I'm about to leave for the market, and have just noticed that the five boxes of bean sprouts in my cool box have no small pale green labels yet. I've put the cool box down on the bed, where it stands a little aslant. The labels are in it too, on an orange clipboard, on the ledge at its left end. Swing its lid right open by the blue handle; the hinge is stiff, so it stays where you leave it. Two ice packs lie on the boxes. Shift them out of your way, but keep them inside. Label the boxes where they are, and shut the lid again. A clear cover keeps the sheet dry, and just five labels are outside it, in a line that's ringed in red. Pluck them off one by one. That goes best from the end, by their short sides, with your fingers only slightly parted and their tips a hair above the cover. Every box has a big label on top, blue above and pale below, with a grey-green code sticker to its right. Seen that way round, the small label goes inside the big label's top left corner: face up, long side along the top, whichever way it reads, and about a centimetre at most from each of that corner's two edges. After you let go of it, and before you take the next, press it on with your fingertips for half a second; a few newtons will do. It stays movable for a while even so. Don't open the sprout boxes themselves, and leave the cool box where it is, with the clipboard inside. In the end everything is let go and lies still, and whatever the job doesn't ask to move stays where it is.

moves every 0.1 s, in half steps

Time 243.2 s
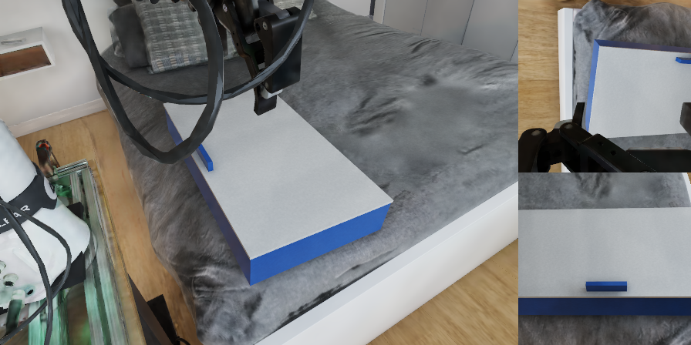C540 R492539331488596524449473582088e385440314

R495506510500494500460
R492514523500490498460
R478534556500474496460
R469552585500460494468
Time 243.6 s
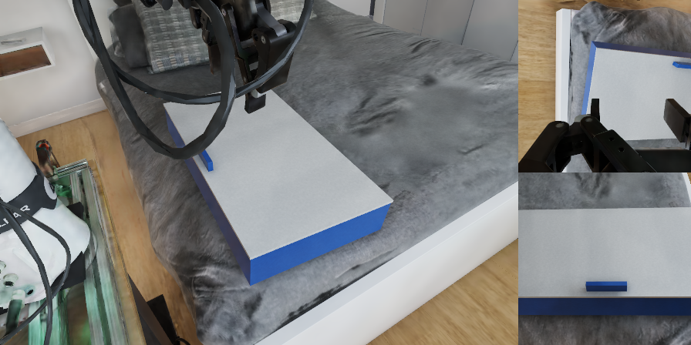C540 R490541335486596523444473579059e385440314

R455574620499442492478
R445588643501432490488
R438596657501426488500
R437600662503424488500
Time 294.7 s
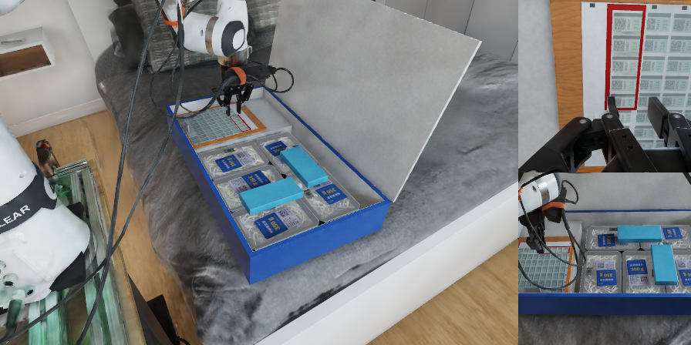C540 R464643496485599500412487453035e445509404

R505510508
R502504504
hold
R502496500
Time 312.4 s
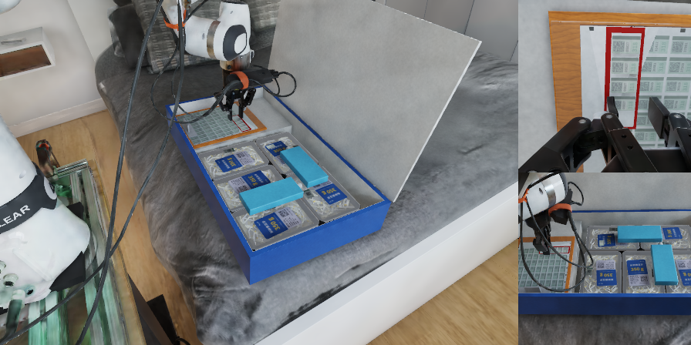C540 R465645492486599498413487453036e446508403

R505518512
R505518512
R507516511
R507514511
R507508511
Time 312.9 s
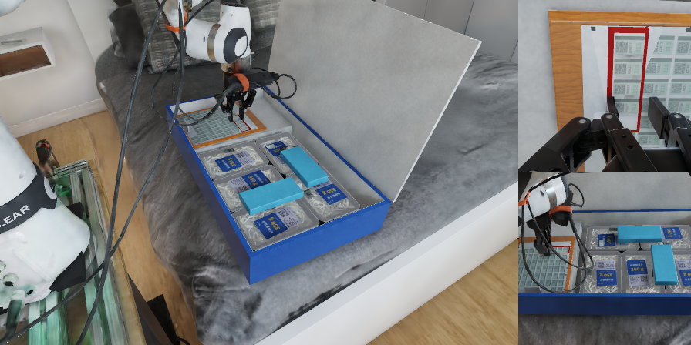C540 R465647492486599499412487454036e446509403

R505504508
R502500506
hold
hold
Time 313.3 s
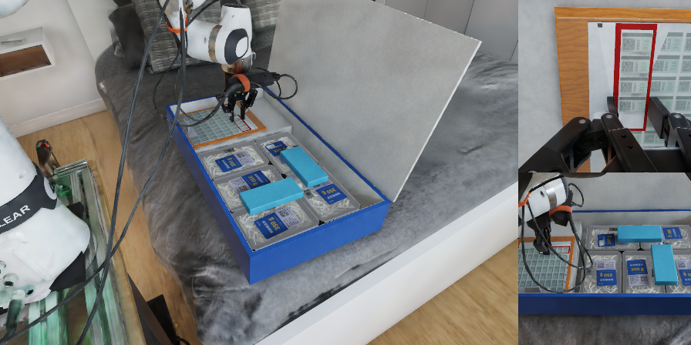C540 R466647493486599500412488454036e446511403

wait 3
R500498496
R500498496
R500498496
R500498496
R500498496
R502498496
R502498494
R502498494
R502498494
R500498494
R500498494
R500498494500498500476
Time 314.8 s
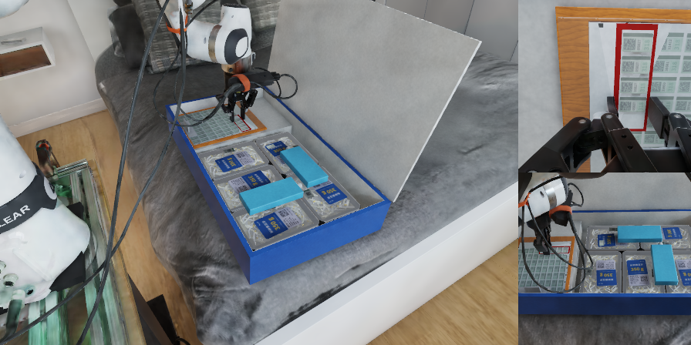C540 R466647493487599500412488453034e446511403

R500498494500498500476
R498498494498500500480
R496500494498500500489
R498500496500500500490
R498500496500500500490
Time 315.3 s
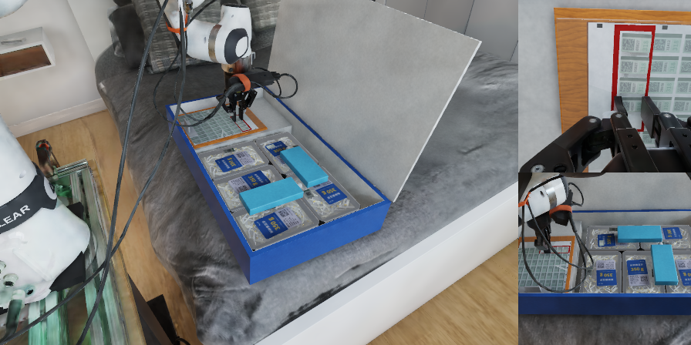C540 R466647493487599500413488453022e446510403

R498500496
hold
hold
hold
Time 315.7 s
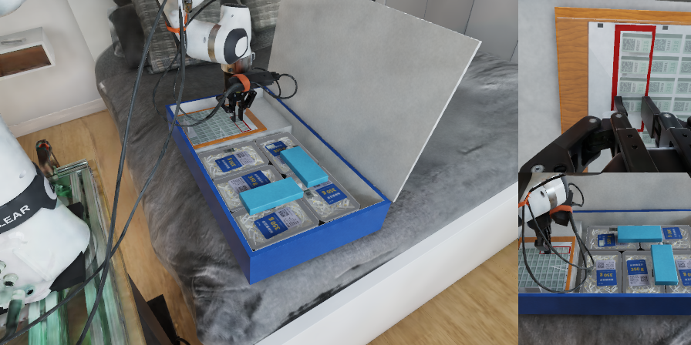C540 R466647492487599499413488453022e446510403

hold
hold
R500488500
R498476498
